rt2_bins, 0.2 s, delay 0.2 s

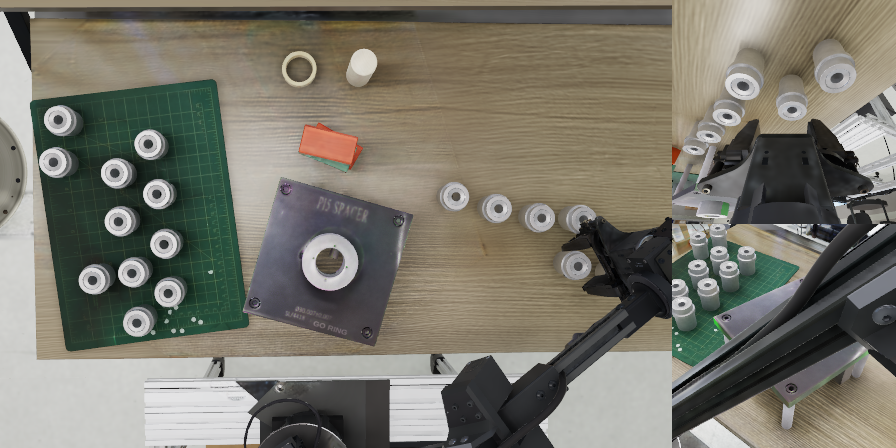R 225 -316 76, -19 35 -92, -88 -48 0, 44. Camera 311 2 866, -5 -5 -100, -1 -100 5

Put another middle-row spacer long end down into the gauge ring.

0 129 127 129 128 128 128 35
